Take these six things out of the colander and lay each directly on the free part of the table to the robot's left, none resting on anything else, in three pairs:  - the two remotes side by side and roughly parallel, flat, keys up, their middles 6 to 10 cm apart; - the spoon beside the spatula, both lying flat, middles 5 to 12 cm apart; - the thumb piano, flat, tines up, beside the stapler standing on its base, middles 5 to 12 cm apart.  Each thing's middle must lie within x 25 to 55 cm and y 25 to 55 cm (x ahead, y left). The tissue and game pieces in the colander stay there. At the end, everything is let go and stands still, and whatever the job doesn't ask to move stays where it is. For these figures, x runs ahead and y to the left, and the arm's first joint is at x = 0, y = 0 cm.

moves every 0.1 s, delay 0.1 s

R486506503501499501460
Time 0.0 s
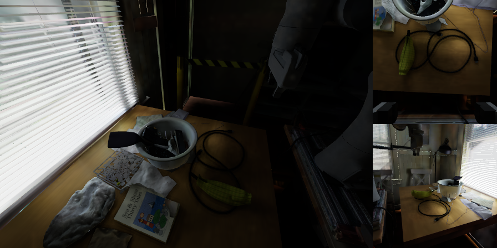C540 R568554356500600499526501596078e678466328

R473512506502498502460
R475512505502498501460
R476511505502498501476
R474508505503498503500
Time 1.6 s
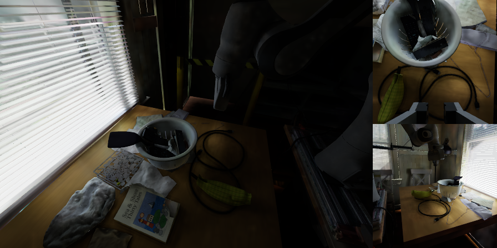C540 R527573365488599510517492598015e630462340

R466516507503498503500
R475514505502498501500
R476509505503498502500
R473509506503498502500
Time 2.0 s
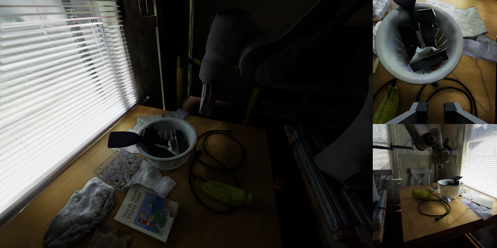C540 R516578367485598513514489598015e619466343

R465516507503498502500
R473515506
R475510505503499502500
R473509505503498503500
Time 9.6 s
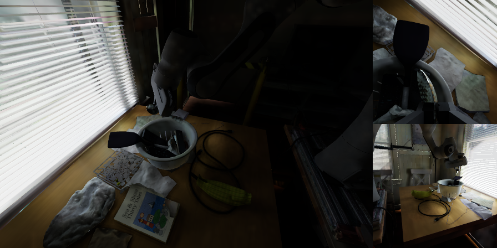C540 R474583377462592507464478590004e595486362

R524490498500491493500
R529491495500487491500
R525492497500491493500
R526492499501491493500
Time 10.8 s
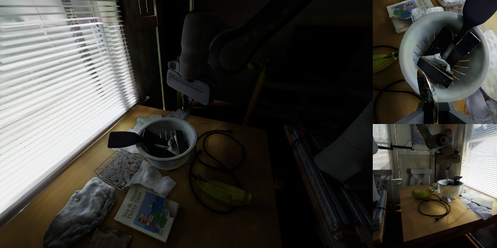C540 R504580374492600499424494564004e611473360

R525505498501492495500
R529508496501489492500
R526509496500491493500
R525507497501491494500
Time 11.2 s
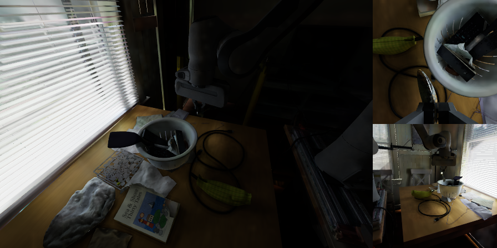C540 R515584372503600500415503552004e614471358

R529508497501488492500
R527508497501491493500
R524507497501491494500
R529508497501488492500
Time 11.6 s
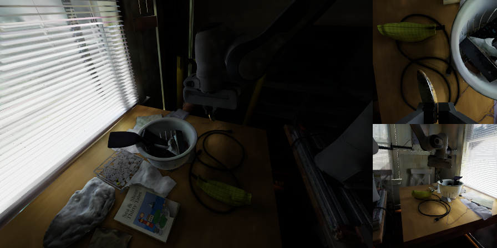C540 R527588370514599502408512537004e617469355

R526508497502491493500
R524508497502491494500
R528509497501488492500
R526509497501491493500
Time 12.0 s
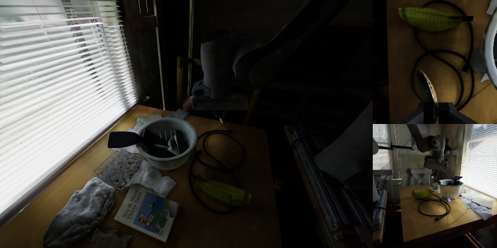C540 R537591369524597505405522524004e618468354

R524509497502491494500
R527511497502488493500
R526512496501491493500
R519518498501493495500
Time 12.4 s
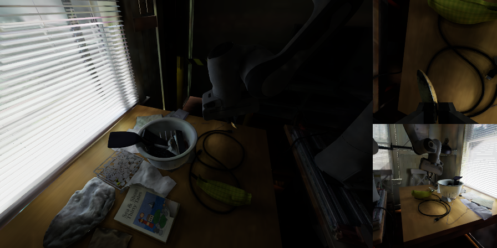C540 R550597367534593511406533508004e618468353

R514524499501492495500
R518534498501492494500
R510521499501496498500
R501520501
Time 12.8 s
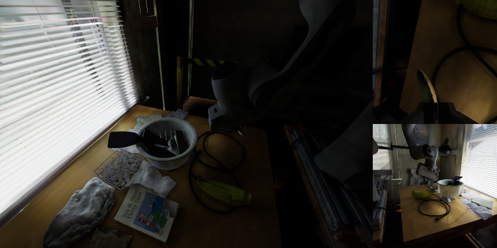C540 R556606366539591515408540499004e614470357

R496526501501499500500
R498540499
R497529501
R495522503
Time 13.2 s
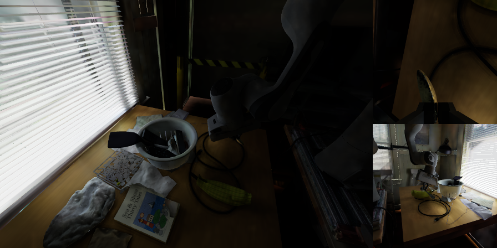C540 R556618366540590515409540498004e607477363

R494525500
R495539498
R496530501
R495523503
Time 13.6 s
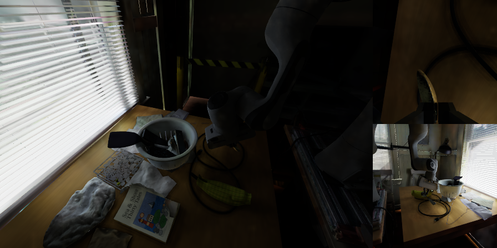C540 R555631366540590515409540498004e599486368

R495521501
R497529498
R497525501
R496516503
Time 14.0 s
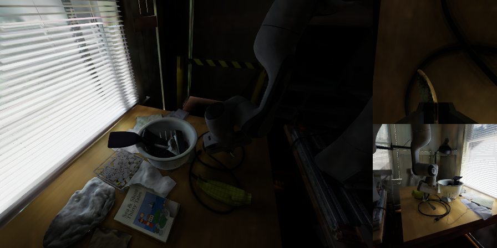C540 R553640366540590516409540498004e593493371

R497512501
R498512499
R498510500
R498505501
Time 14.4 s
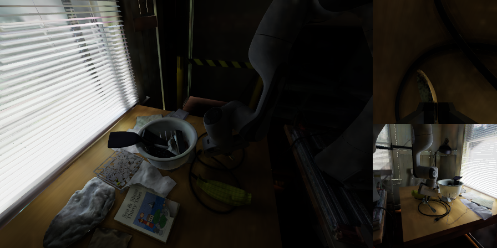C540 R553644366539590516408540498004e591496372

R499505501
R499507500
R498509500
R498509500
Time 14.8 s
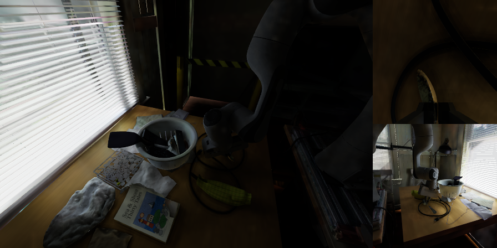C540 R553646366539590516408540498004e590498372

R499505501
R499503501
hold
hold
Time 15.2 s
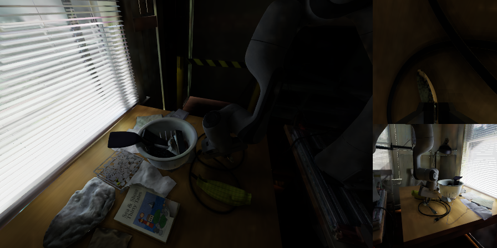C540 R552648367539590516408540498004e589499372

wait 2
R500501500500500500540
R500501500500500500540
R500500500500500500534
R500500500500500500513
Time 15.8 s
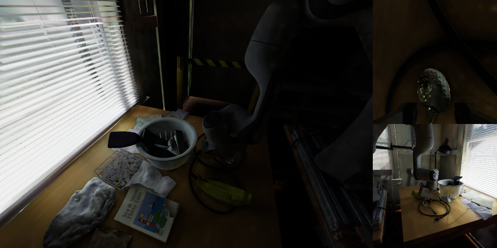C540 R552648367539591516408540498047e588500372

hold
hold
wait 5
R502483500
R503467500
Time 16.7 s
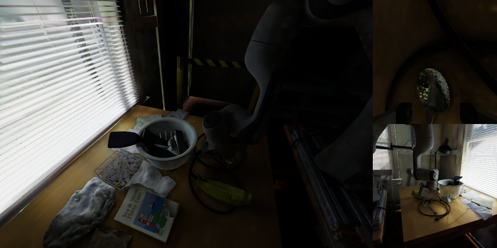C540 R552648367539591516408540498048e590498372

R505447500
R507441499
R508440499
R507441499
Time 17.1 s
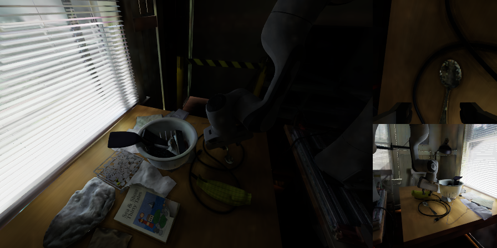C540 R554624367539591517408540499048e602482365

R499442500500505502500
R491443499500509505500
R480455499499513507500
R474466499499516508500
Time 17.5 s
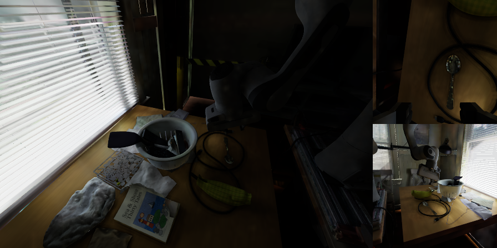C540 R551604367535593514406535508048e614471356

R469481500498517508500
R468485501499517509500
R468491500499517509500
R468494500499517509500
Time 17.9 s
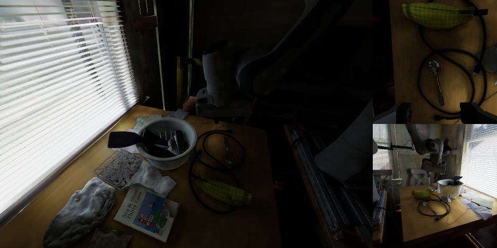C540 R537594367523597504408521534048e616469354

R467496500499517508500
R466496501500517509500
R466497500500517509500
R467498500500517509500
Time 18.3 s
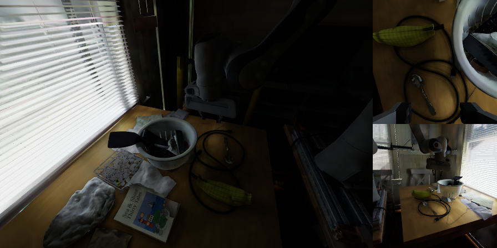C540 R525593367513599500416511554048e613471356

R466499501499517509500
R466499501499517509500
R466500501500517509500
R466500500500517509500
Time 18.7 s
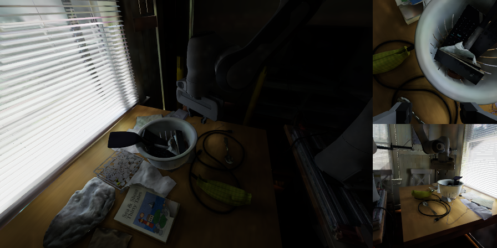C540 R511592367499600497432501574048e608474358

R466501500500517509500
R466502502500517509500
R466503503501517509500
R465503501500517509500
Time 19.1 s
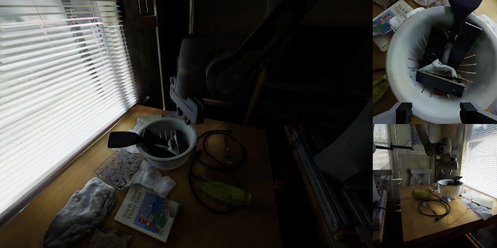C540 R497592368485599499454494589048e602479359

R465503501500517509500
R465504503500517509500
R469504503501515508500
R473504501501513507500
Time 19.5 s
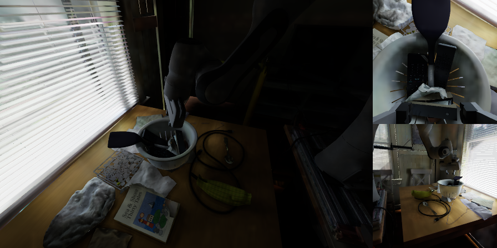C540 R481594368472596505481490598048e594485357

R479502501501511505500
R488501502501506503500
R490501502500504503500
R490500502500505503500
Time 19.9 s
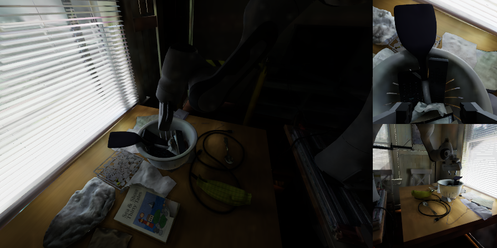C540 R475595368467594509493488599048e589489355

R488501501500505503500
R490501500500505503500
R492501501500504503500
R493501502501504502500
